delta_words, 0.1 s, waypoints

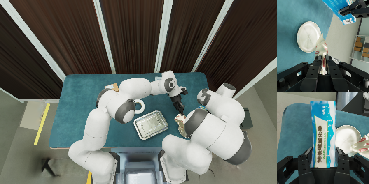R 484 1038 357, -9 96 -26, -98 -14 -18, 45. L 302 1023 398, 36 63 -69, 30 -78 -55, 7. Camera 1191, -1 87 49, 100 1 0

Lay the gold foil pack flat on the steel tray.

R left 46 down 6 near 9 tipaway 0 close 40 L left 47 down 6 near 2 cw 6 close 7
